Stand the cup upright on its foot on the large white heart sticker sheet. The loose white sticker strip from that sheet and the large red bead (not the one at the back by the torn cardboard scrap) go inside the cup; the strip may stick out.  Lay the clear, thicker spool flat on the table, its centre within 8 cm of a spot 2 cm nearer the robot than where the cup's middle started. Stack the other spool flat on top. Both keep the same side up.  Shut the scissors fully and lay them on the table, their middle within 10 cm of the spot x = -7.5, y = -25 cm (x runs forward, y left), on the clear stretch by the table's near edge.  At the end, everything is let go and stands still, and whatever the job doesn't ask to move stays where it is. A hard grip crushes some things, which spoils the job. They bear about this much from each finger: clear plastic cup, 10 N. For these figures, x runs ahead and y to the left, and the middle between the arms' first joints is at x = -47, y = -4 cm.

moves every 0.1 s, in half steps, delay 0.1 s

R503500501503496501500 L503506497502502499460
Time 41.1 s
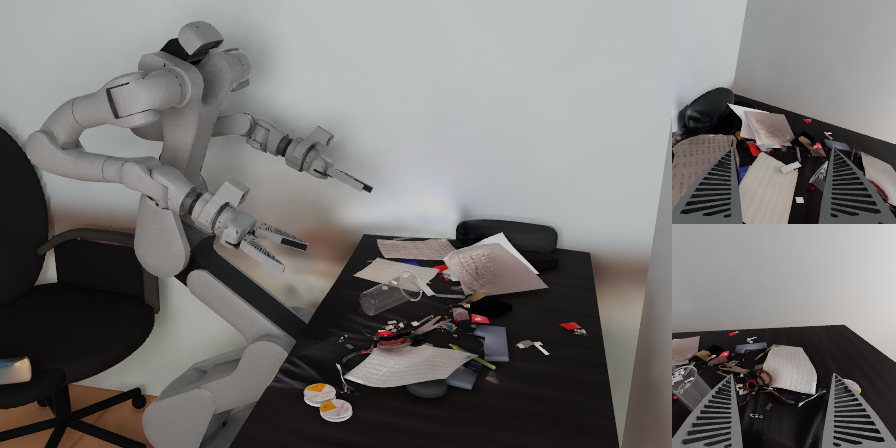C520 R481659632587538470467500406119e337615706 L524657750586537465478467408118e366615794

R505502502505492502500 L507514495504504499460
R515502505510484505500 L512528492506510500460e530526555
R522502507513478508500 L517538488510514499460e545534573
R529498511516474509500 L522550477514518497469
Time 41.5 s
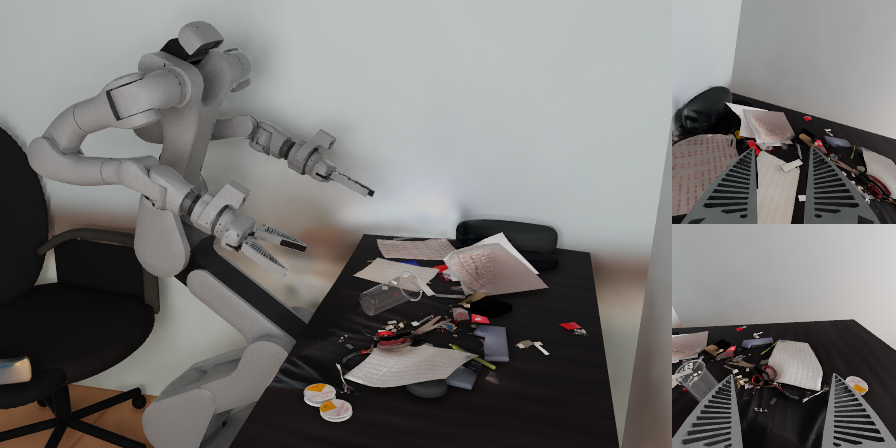C520 R482661632588543479475504403119e340623700 L525661749585538463474469408056e370618799

R534498513518470509500e574622372 L527554475514520497491
R541498515518466509500e585608345 L530556477514520497500
R543502514517466511500 L530556477514520497500
R552508522509468514500 L531558479516522497500e567536546
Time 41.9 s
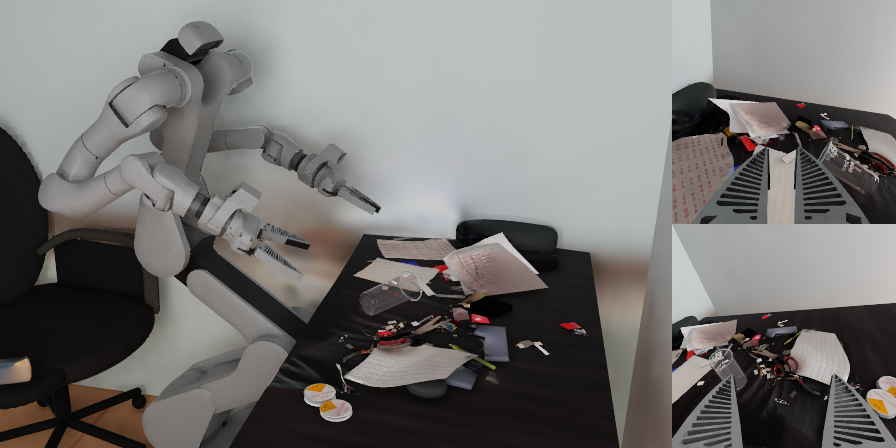C520 R487663635586551504495516401119e353643676 L530672744580540456461478410034e381627809

R559514530501468515500e586526347 L531558480516522497500e569532546
R560518538495468515500e578506366 L527550482513518495500
R557524531490474514500 L526542484511516496500
R552520528489478512500 L520536484509514497500
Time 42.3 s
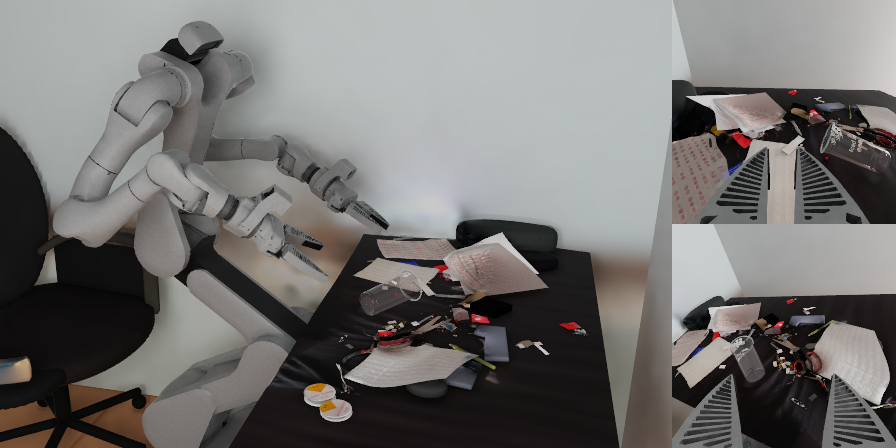C520 R498667643577560523514519403119e370649649 L535684741574544449449488415034e393633816

R550522527489480512500 L521534486509514497500
R552524528488478513500 L522536484509514497500
R553522524488478513500 L522536484509514497500
R556518520487480511500e587456416 L521534482510512499500
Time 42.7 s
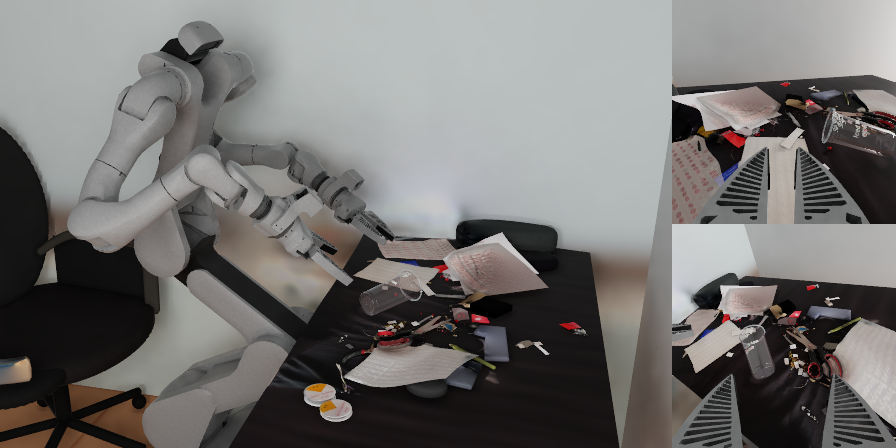C520 R508673652566568531528515405119e384645630 L539691738570546446441494419034e402636820

R559518522487480511500 L523534481510512499500
R561510517486480509500 L523532481508512499500
R563508516486480509500e606452452 L526530478508512499500
R564510520489480510500 L530528472508512497500
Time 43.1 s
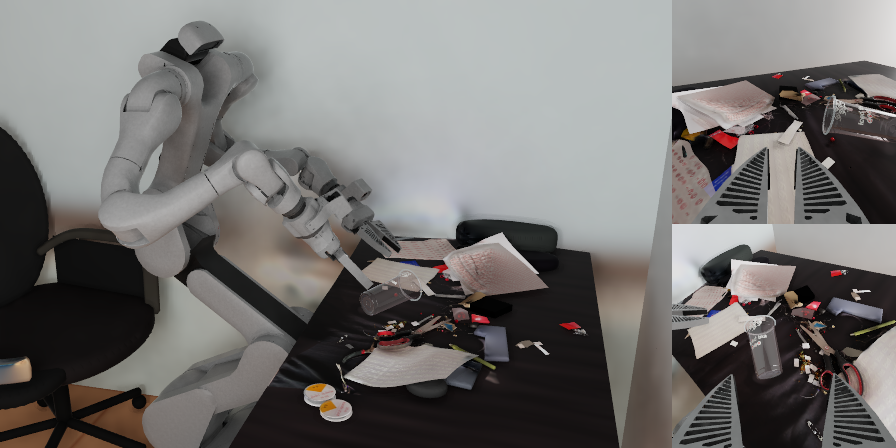C520 R517681660553577535542512410119e402637619 L543698734566549443435499424034e412639821

R569500516489482506500 L529526475506510500500
R569498522486484507500 L530522477506508500500
R563506533483482512500e628428484 L530522477506508500500
R560490519486488507500e605434490 L523516481504506499500
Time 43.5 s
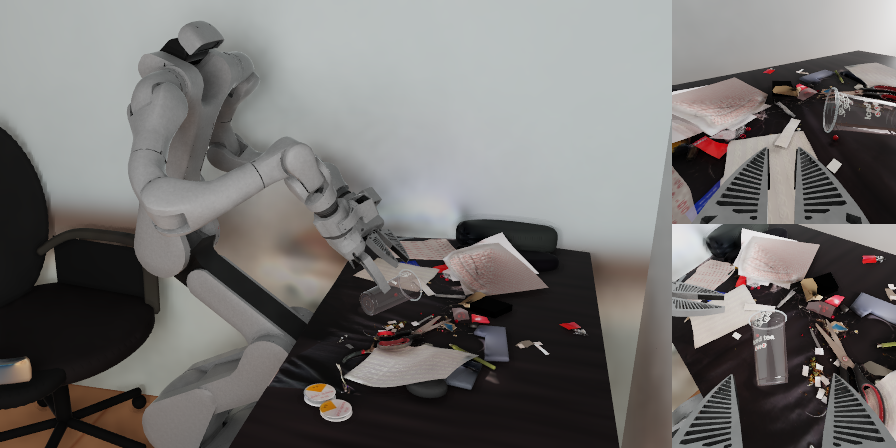C520 R525688668539585536553511416119e423629615 L548704729562552441430502429034e422642821

R560478519485494505486 L517510488504504499500
R540494535482494510486 L511508490
R535490532482494510493 L508506493
R531482517489496504500 L505506496
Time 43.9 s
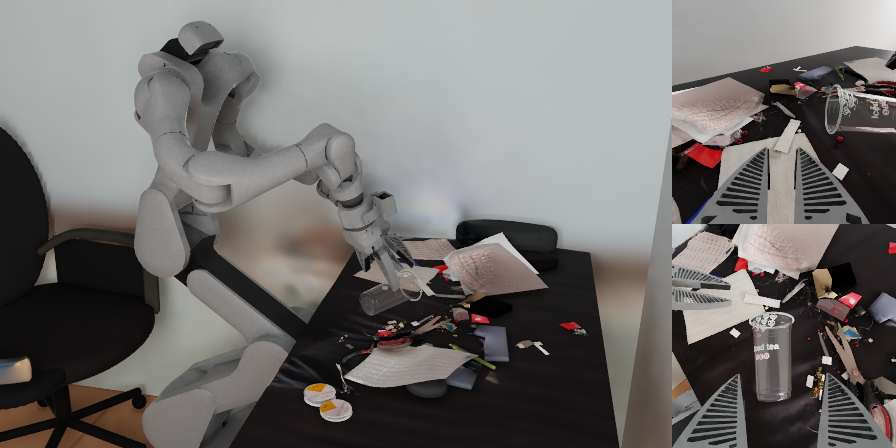C520 R531690674529592528558507418103e442618616 L551706727561552440428504431034e427644820

R522486515491498503500 L502504499
R509500518489498506500e544464516
R509498520489498506500
R517490517492500503500
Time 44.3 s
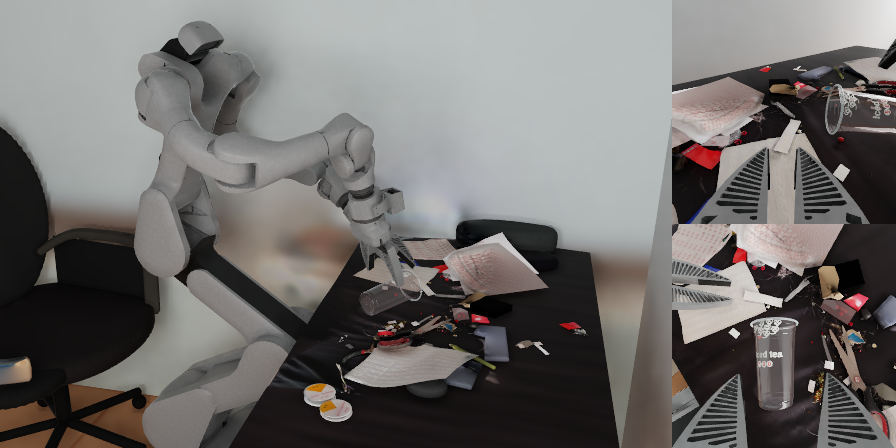C520 R534690677524595521559503419103e452610620 L551706726561553440428504431034e427644820

R507498514493498505500
R503500508495498504500e520468503
R503496508496500501500e518466502
R512490511496500499500
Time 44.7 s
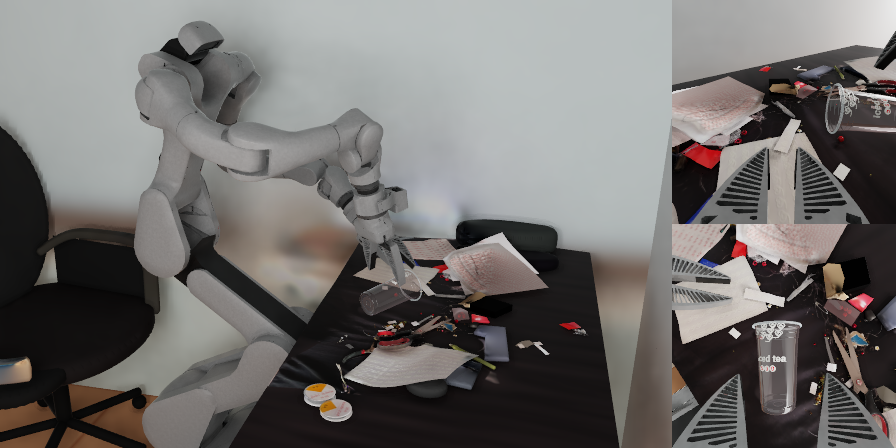C520 R534690680520596517559502420103e458606623 L551706726561553440428504431034e427644820

R510496511494500502500
R504500511
R499500504e510472499
Re506472492
